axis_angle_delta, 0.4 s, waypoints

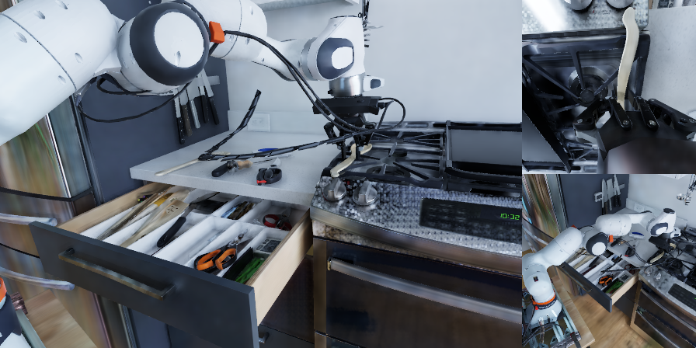R 823 -99 62, 14 -2 -99, -20 98 -4, 35. Camera 39 -502 318, 68 65 -33, 68 -73 -6

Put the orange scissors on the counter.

position: -0.4 0.1 1.5; gripper: 4.4
